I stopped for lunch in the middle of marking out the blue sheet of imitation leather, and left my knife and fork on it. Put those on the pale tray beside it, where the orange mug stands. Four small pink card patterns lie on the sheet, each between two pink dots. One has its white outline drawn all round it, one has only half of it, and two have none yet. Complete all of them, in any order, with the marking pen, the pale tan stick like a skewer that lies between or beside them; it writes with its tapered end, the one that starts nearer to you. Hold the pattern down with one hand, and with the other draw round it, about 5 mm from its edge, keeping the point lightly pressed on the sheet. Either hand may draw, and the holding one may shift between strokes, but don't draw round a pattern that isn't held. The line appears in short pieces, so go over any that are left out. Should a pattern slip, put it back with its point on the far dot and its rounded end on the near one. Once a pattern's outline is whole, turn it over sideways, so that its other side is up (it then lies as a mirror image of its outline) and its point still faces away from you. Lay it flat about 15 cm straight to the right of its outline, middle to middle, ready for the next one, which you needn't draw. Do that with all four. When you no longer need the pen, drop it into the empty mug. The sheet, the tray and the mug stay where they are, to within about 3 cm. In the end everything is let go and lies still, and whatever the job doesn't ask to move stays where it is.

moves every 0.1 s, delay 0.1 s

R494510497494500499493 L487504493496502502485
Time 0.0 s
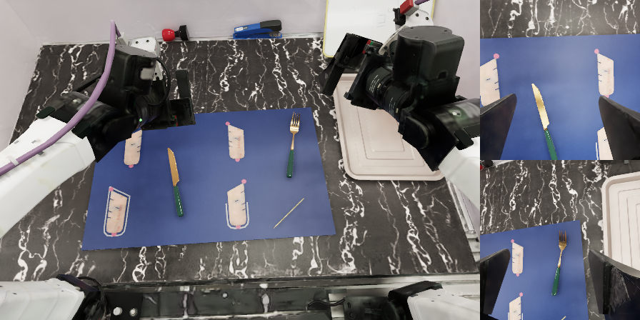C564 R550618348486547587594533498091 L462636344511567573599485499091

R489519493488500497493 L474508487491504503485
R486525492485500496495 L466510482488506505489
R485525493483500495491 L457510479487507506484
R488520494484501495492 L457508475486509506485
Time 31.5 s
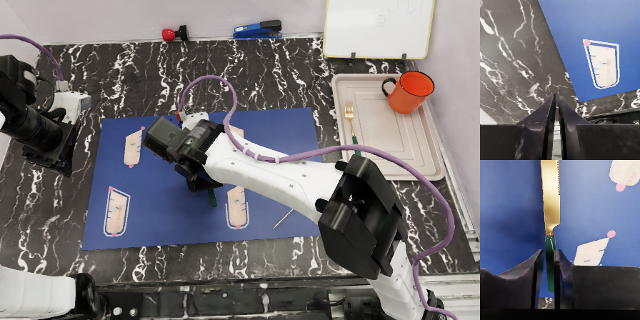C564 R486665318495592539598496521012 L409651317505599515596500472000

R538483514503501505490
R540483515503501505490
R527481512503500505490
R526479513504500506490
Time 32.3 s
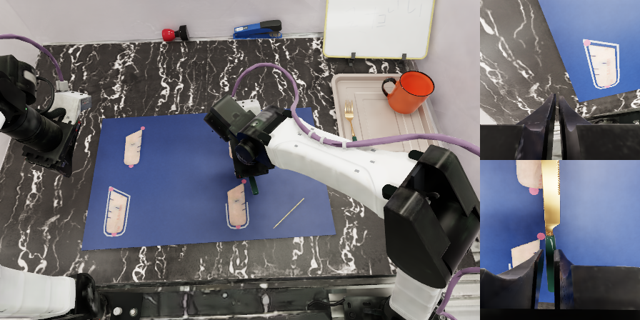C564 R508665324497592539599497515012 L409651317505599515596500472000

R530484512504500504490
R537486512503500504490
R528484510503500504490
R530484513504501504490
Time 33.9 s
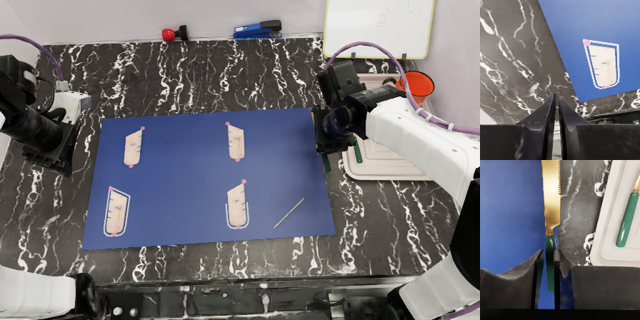C564 R553664337500592539600499503012 L409651317505599515596500472000

R530488511504499502490
R536489513504499502490
R528489511504499502490
R530491512505500502490
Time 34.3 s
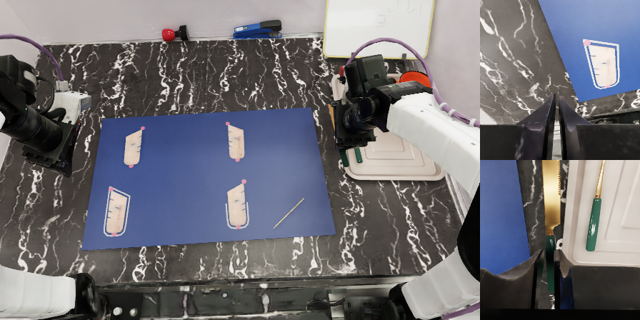C564 R565664340501592539600499500012 L409651317505599515596500472000

R529494513504499502490
R528496514504499502490
R533503515504499502490
R534508516503499501490
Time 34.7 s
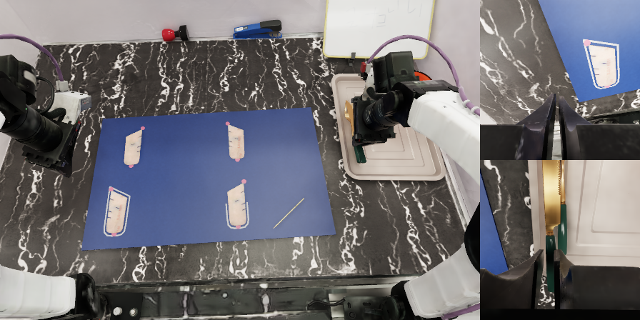C564 R575664342502592540600499498012 L409651317505599515596500472000

R524509515503498501490
R521510514503498501490
R516507514504497502490
R516506514504498502490
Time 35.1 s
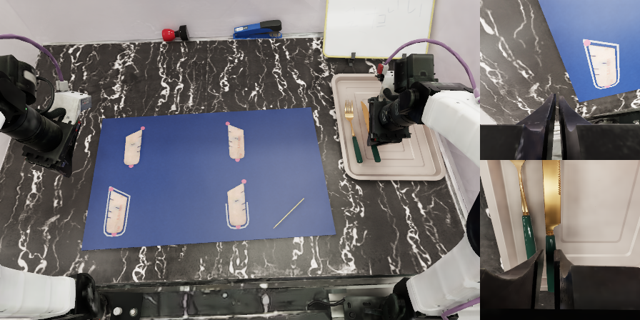C564 R583669345502592540600499498012 L409651317505599515596500472000

R515506512503498502490
R511504510503499501490
R504503509503498501490
R500503509504498501490
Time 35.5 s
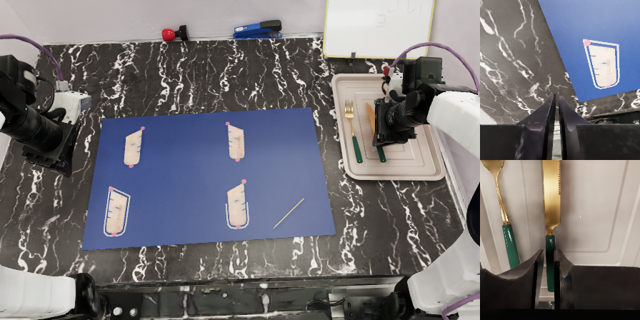C564 R586671346502592540600499497012 L409651317505599515596500472000

R498504507504498501490
R498507505503499502490
R498509503
R498510503
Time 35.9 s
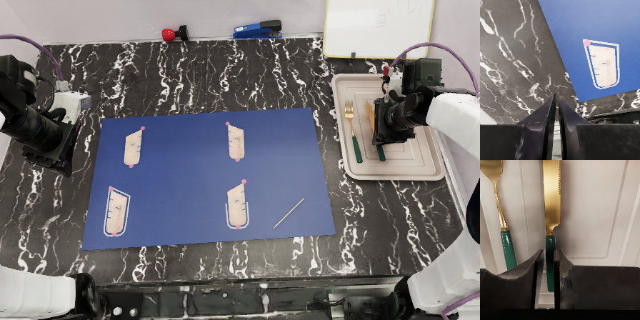C564 R587673347502591541600499498012 L409651317505599515596500472000

R498507503
R498504502
R498501502
R498501502
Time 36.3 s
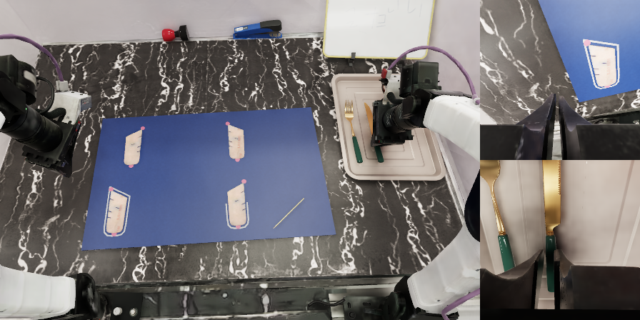C564 R586675347501591542600499498012 L409651317505599515596500472000

R498501502
R498501501
hold
hold
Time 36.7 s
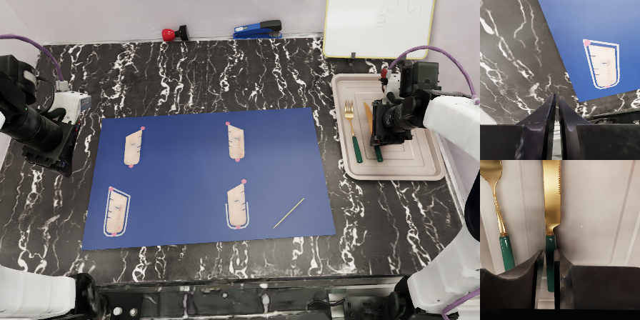C564 R586675347500591542600501498012 L409651317505599515596500472000

hold
hold
R501499500500500500523
R501499500500500500523
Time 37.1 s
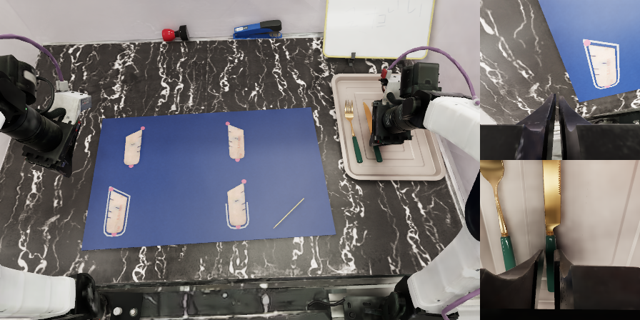C564 R586675347500590543600501498022 L409651317505599515596500472000

R501499500500500499521
hold
hold
hold
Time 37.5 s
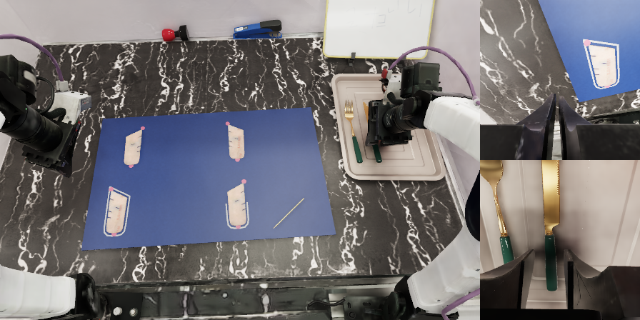C564 R586675347500590543600501499034 L409651317505599515596500472000

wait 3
R500484500
R500469500
R486456489499504501500
R473444480499508501500
R463450470499513501500
R458461466498517502500
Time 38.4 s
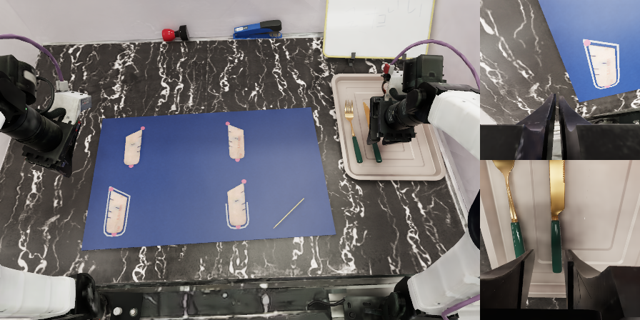C564 R579663343501591542600501495034 L409651317505599515596500472000

R468478471497518502500
R473492467494520502500
R473500463493521502500
R471499462493521501500
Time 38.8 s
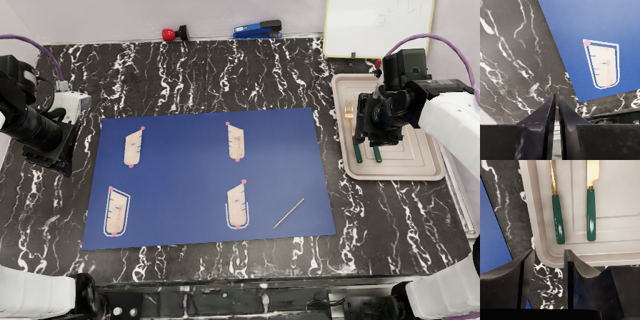C564 R570660336504592538599503484034 L409651317505599515596500472000

R467495462495521501494
R468493464496522501494
R471495463496522501495
R471497462495522501500
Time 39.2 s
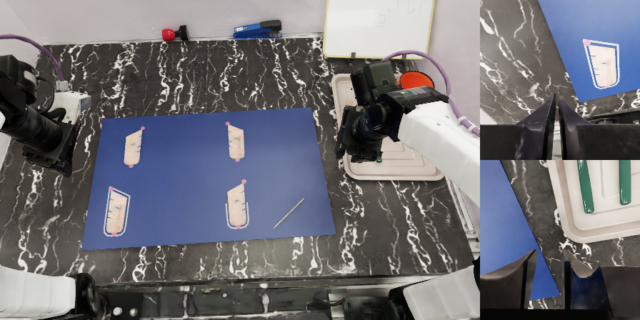C564 R556660326507594533595504470028 L409651317505599515596500472000

R471497462495523500500
R472497463496523500500
R472497462496523500495
R473496463496523500495
